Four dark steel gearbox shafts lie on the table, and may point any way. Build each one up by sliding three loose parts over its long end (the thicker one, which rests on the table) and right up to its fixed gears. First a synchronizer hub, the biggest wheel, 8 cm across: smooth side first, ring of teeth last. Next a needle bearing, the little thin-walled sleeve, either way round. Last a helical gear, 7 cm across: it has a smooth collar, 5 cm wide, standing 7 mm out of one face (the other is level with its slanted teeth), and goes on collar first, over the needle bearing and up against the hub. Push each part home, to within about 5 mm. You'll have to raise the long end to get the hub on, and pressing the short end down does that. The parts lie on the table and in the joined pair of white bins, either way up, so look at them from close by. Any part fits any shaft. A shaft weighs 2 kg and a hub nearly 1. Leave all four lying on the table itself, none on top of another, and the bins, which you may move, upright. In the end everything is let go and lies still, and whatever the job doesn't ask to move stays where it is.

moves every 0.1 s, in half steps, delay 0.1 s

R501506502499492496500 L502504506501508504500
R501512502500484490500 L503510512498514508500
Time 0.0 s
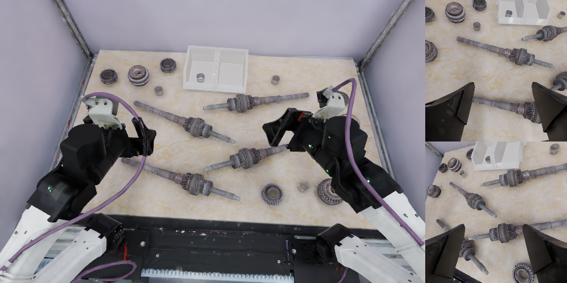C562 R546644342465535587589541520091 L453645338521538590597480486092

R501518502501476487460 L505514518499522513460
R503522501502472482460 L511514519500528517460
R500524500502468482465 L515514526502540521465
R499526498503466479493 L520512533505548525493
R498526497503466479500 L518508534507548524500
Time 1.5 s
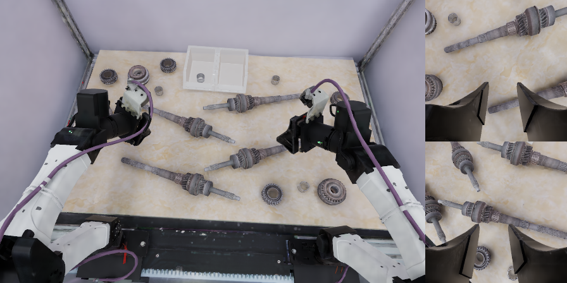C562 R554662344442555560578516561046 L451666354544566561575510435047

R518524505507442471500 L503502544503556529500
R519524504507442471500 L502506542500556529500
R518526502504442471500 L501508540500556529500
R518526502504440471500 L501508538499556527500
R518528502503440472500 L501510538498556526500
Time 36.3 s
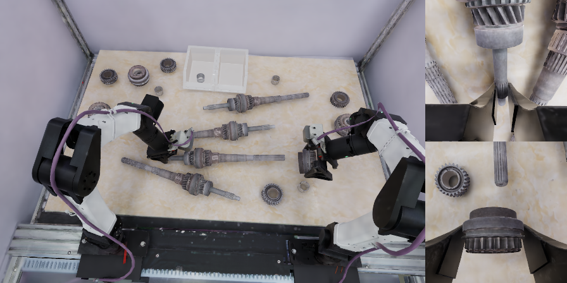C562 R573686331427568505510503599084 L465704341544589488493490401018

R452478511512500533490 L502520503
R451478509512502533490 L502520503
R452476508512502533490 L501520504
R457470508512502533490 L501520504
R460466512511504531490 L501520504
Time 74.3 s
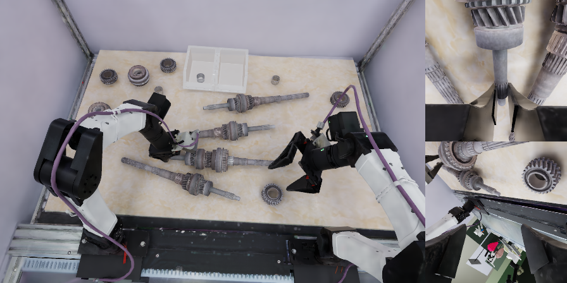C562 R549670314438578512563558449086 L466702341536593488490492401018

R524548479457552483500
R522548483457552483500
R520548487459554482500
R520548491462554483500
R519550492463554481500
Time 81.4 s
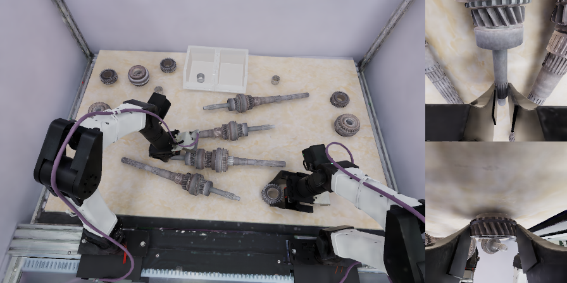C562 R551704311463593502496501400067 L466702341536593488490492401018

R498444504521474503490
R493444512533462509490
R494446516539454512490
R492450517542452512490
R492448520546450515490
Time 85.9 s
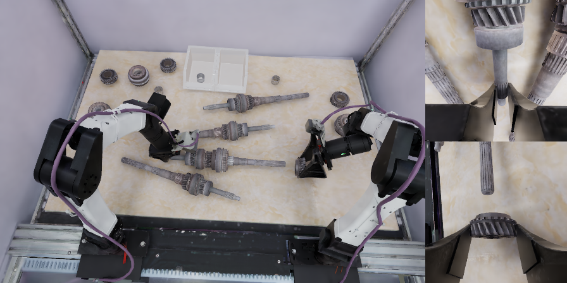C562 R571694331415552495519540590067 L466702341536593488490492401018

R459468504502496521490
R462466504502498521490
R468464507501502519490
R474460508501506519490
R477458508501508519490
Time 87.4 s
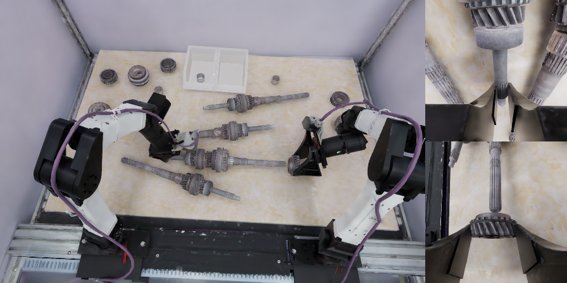C562 R565690331410543493513542590067 L466702341536593488490492401018

hold
R501500502
R498500501
R497500502503500501490
R495500503
R494502506
R493502507
R491502508501502502490
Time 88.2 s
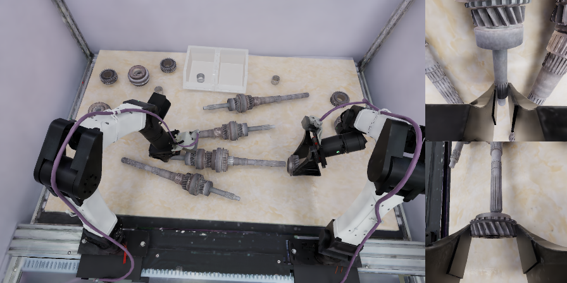C562 R564690331410543493512541590067 L466702341536593488490492401018

R491504511
R489504512499502503490
R486506512
R486506512
R485508510497502499490
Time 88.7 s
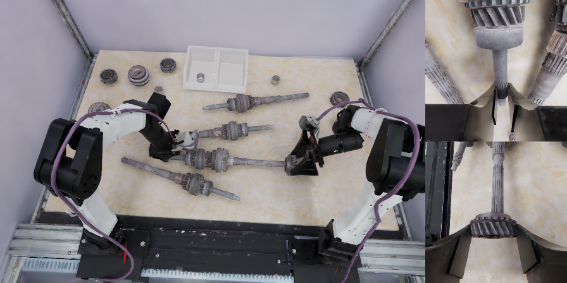C562 R562689331409541491510541590067 L466702341536593488490492401018

R485508510499500498490
R487508509
R492508510
R497506509
R500506510
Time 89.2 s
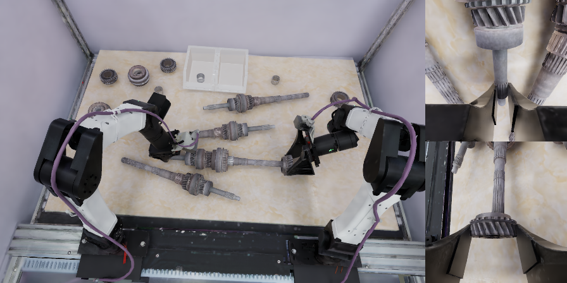C562 R560690331410542489509542590067 L466702341536593488490492401018

R500506510
R500504510
R500504510
R500504507
R499504506
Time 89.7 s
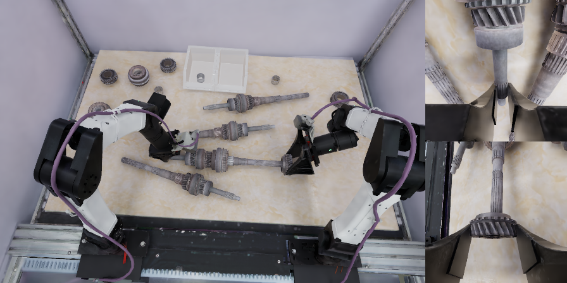C562 R560690332410542490510542590067 L466702341536593488490492401018

hold
hold
hold
hold
hold
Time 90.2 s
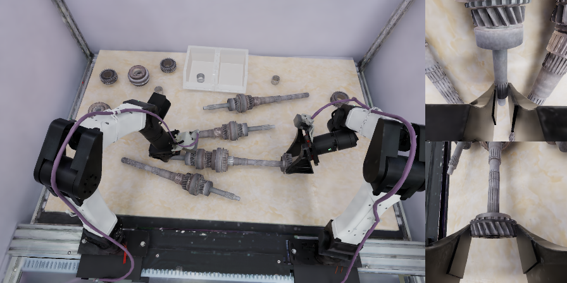C562 R560690333410542491511542590067 L466702341536593488490492401018

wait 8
R480504509503502501490
R459508521504504499490
R434510530508508497490
R421508544512510497490
R444504545511512498490
R442502556512514497490
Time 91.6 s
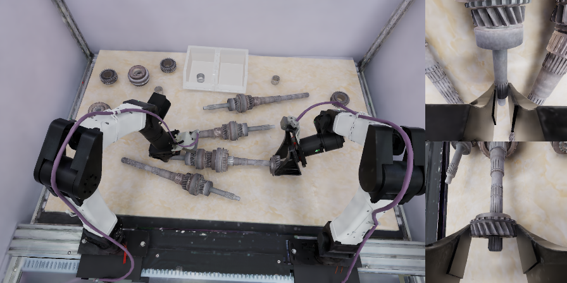C562 R550692332411544490511541591067 L466702341536593488490492401018

R437502560509516496490
R447502550509514496490
R435496547512510492490
R433494548512512489490
R425496543514510488490
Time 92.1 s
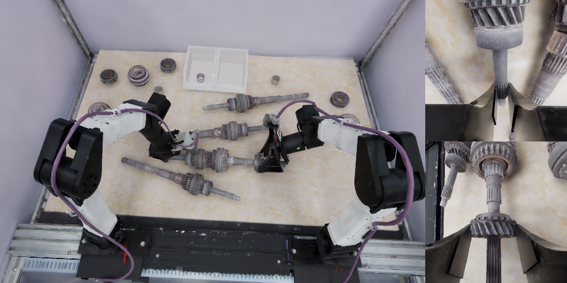C562 R538693335411546492514542590067 L466702341536593488490492401018

R426496540517506489490
R440496543518508490490
R451494543515508494490
R456494539515508497490
R463492537514506500490
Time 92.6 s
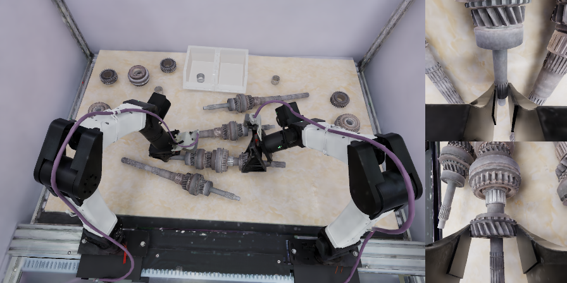C562 R525694335415552492517541590067 L466702341536593489489492401018

R465492534513504501490
R466492532512504504490
R467492530512502504490
R469492529512500504490
R474494522508500504490
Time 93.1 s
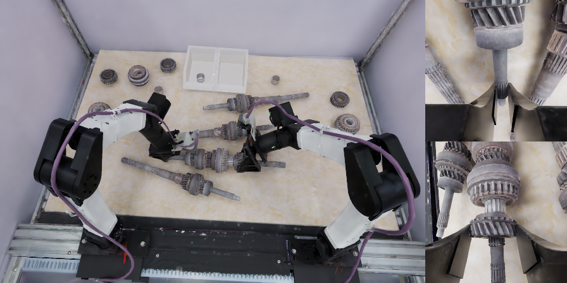C562 R523694335416554493518540590067 L466702341536593489489492401018

R480496516505500504490
R483498514502500503490
R483498514
R483498514
R483498514
R483498514
R483498514
R485496513
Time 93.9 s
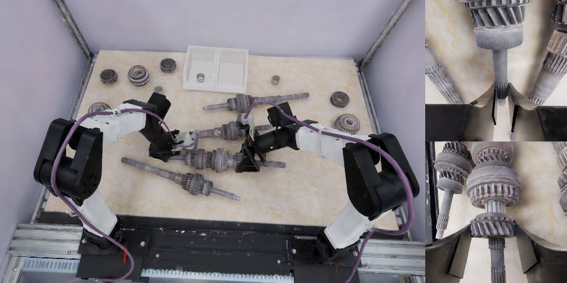C562 R522694335416554493518540590067 L466702341536593489489492401018

R487496513
R493494512
R496494512
R498494511
R498494511
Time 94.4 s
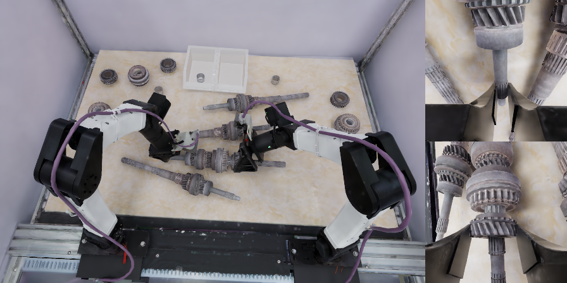C562 R520695336416554493518541590067 L466702341536592488490491401018

R497494509
R498494508
R498496508
R498496508
R498496508
R498496508
R498496508
R499496506
R499496506
R499496506
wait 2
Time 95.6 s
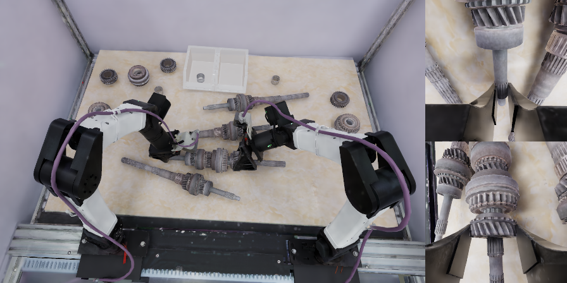C562 R520694337415553493517539590067 L466702341536592488490491401018

hold
R499502503501500502490
R493506504503500505490
R488504508505498514490
R482502510507498522490
R484506508508498526490
R486508505506500527490
R489510502502502518490
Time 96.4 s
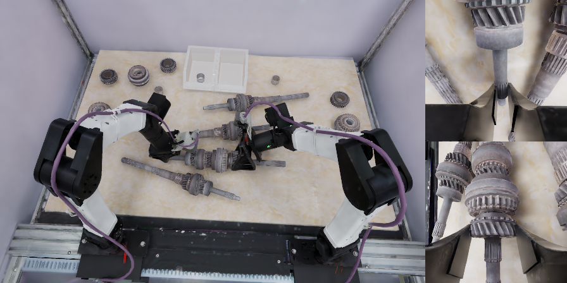C562 R517695337411545493512539591067 L466702341536592488490491401018

R490512500497504507490
R490512500
R489510498498504497490
R487508502502502496490
R488508501501502494490
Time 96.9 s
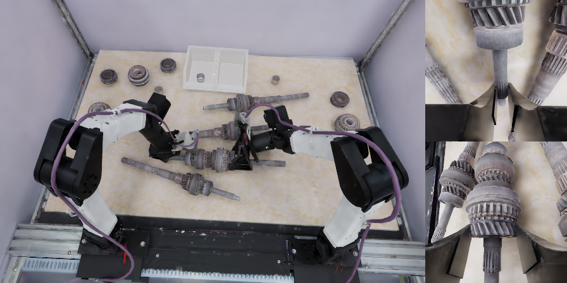C562 R515695337409541492510541591067 L466702341536592488490491401018

R490508500501502494490
R490508500501502494490
R490508500
R490508500
R490508500
R491508501
R493508500
R493506500
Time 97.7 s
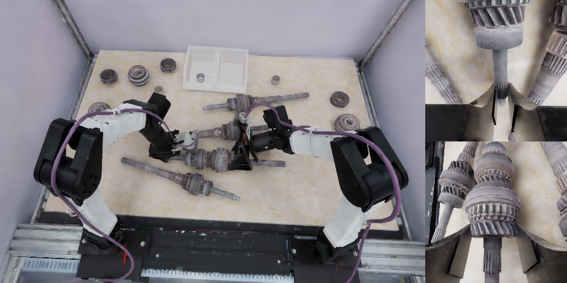C562 R515695337409541493511541590067 L466702341536592488490491401018

R493506500
R493506500
R493506500
R493506500
R493506500
R493506500
R493506500
R493506500502500496524
R493506500502500496524
R493508500502500496522
R512520497494506492500
R524526496490508490500
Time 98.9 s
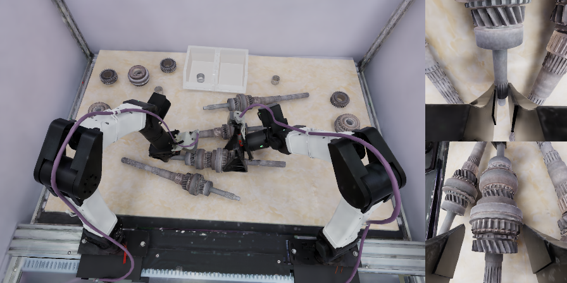C562 R511693338408539491507536593090 L466702341536592488489492401018

R523526494490508490500
R523526494490508490500
R523512494488506489500 L500500500500498500533
R518494495487504487500 L500500500500498500533
R516466499492498481500 L500490500500498500531
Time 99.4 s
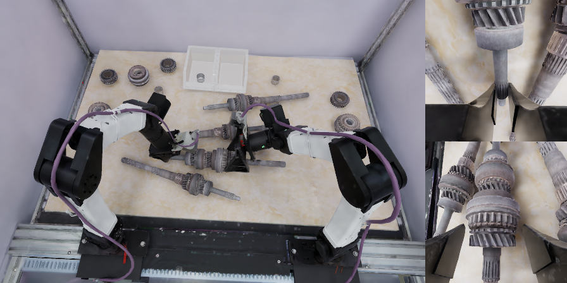C562 R514695337410542492512541591090 L468702342539591490489494401047

R514440507499494474500 L487482495496498505500
R519412514513484469500 L482476491494498509500
R526400506522478465500 L479470487494498509500
R529422493520478469500 L475478481492498510500
R540446502519478470500 L473478477491498511500
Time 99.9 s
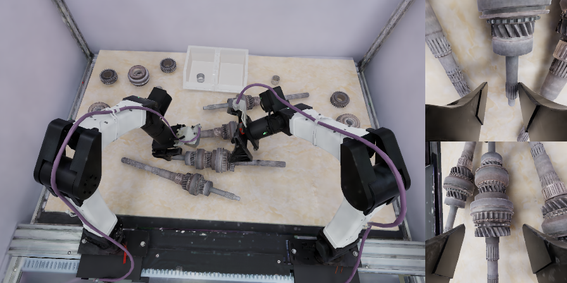C562 R516684343417555492514536592090 L470698345542591492488497401050

R552466516516478470500 L473478477491496511500
R550472531517480472500 L473480477492496513500
R559482547517482472500 L473480477492496513500
R568496551515482468500 L473478477492496513500
R566500547515482468500 L471480479489496512500
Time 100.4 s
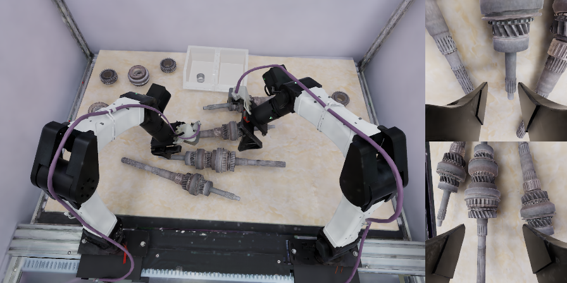C562 R525676351428569492510522597090 L470694345542590493488497401050

R566500554518482469460 L462472473492502517500
R566500552518480469460 L450466466495506521500
R567498556518480469466 L441460463497510524500
R568502561516482467494 L424472460501514530500
R570504561516482467500 L411488458505516535500
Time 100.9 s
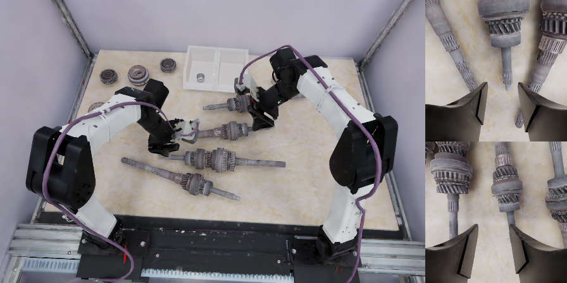C562 R536675365441581497506509599047 L468687344541591493483500401050

R568504558516482467500 L402504455505518540500
R569506559516480467500 L399520455505518540500
R569508559516480467500 L398532453504516541500
R566510562516480467500 L400536459505514540500
R566514562518482466500 L407548452499510537500
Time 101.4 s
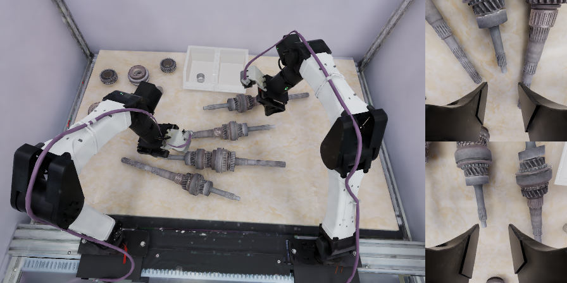C562 R546676378454589502501498600047 L461685341532595498472508404050

R567516563518482466500 L414558445493508536500
R566516566519482468500 L421568440489504534500
R565518572521482467500 L430558451489502529500
R565522572521484467500 L439540464491500526500
R564524570521484467500 L448522477494498523500
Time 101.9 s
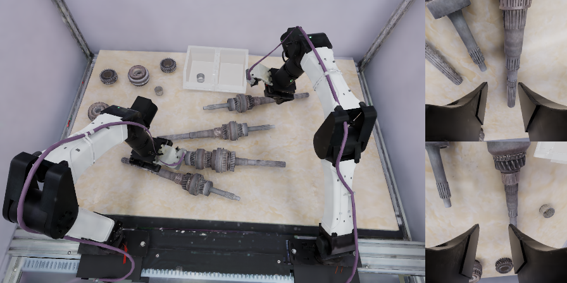C562 R559681393472595512492485599047 L454692334524597496465505406050

R559522576525484469500 L451518478493496522500
R554520584528486469500 L453518474491496523500
R547516591531486474500 L453518474490496521500
R536508582529488478500 L456516474492496520500
R528516556519490482500 L465512480494496516500
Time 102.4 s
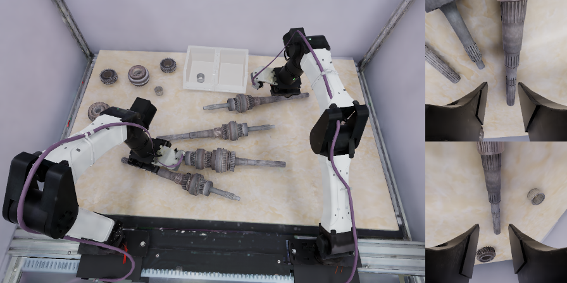C562 R568686403484597519484478596047 L452693334521598496465504406050

R521520531512492485500 L477506484495498511500
R515524519507494488500 L489502491497500507500
R514530510502494489500 L495500496
R511518509502494492500
R511512512504494492500
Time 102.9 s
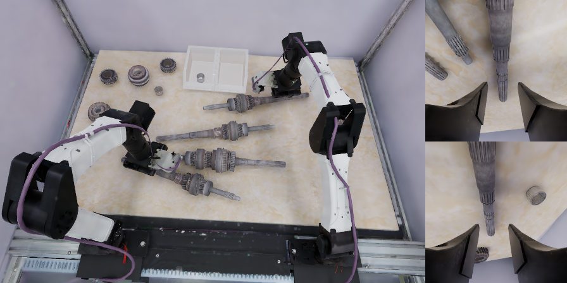C562 R571692407490597522480477595047 L448694332515599495466500406050

R511514509503496493500
R512520507501496494500
R511518505501496494500
R509516506501496494500
R506510506501496494500
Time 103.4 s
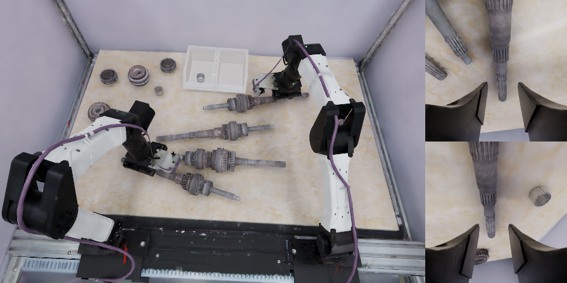C562 R572695407491597521480477595047 L448694332515599494466500406050

R504502507502496496500
R503502508502494496500
R502502506502494496500
R502502506502496496500
R502502506
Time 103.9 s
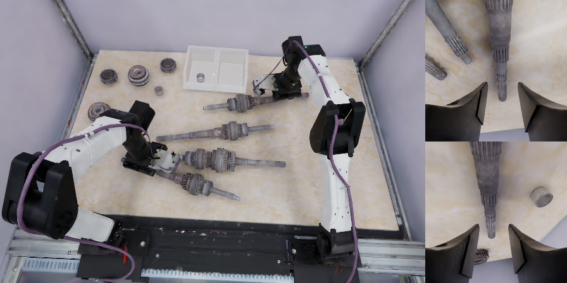C562 R573695407492597521479477595047 L448694332515599494466500406050

R502504503
R501504502
hold
R499504498
R499504498
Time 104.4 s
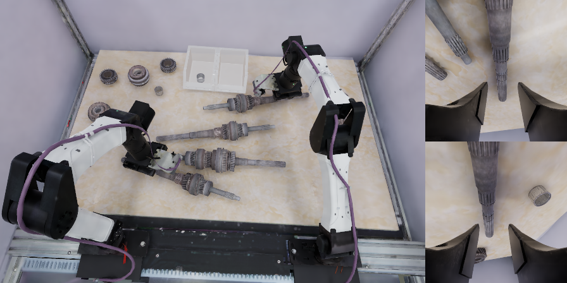C562 R573695408493597522477477595047 L448694332515599494466500406050

R499504498
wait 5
R499506498 L501508502
R501516497496500501500 L501518504
R501524497 L501526504
R500524500493500500500 L502532506502500499500
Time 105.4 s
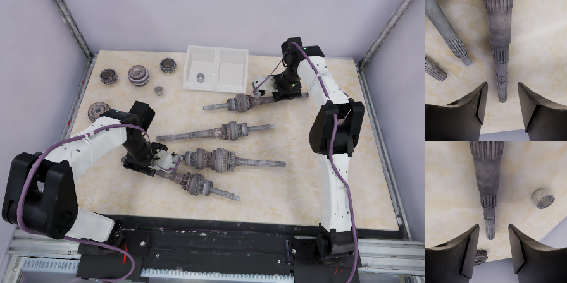C562 R573697407493598521477478595047 L448695332515599495466500406050

R500522500493500500500 L503534508
R500516500 L502532511
R502508496 L502526511
R502500496496500501500 L500524507
R502504496 L498524501
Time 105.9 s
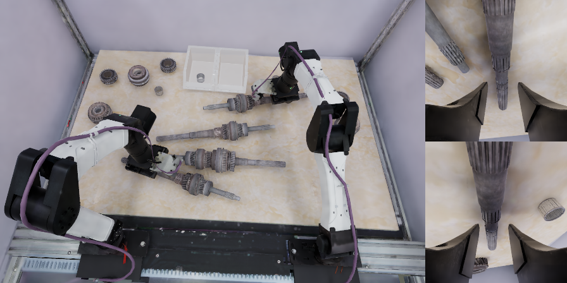C562 R573703408494598518477481595047 L449699332516599495466501406050

R502508496 L498526497497500502500
R502506496 L498522497
R502496496 L497516499
R503492498 L498512501
R503494498 L498510501
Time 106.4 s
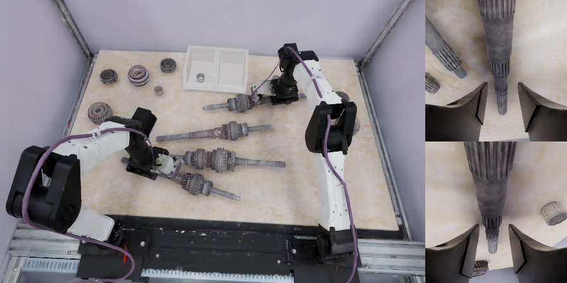C562 R573705408494598517477482596047 L448702332516599495466500406050

R503494498 L498510501
R502492499 L499510498
R502494499 L499508498
R502494499 L497504499
R501496497
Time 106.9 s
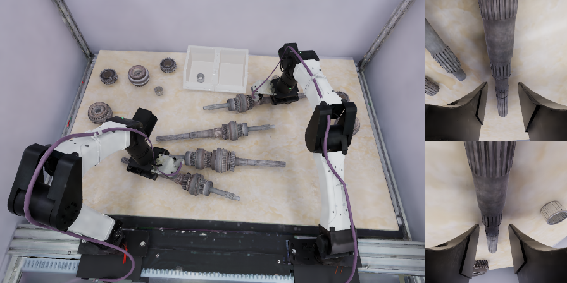C562 R573704408494598517477482596047 L448703332516599494466500406050

R499496498
R497496499
R497496499
R497498502
R497498502
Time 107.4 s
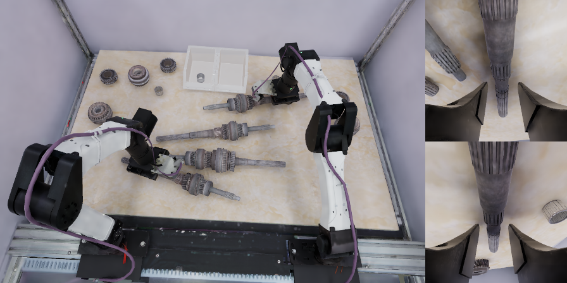C562 R573704407494599516477483596047 L448703332516599494466500406050

R497498502
R497498502
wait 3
R498498501500500500460 L500500500500500500460
R498498501500500500460 L500500500500500500460
R500498500500500500465 L500500500500500500461
R500500500500500500480 L499500503500500500481
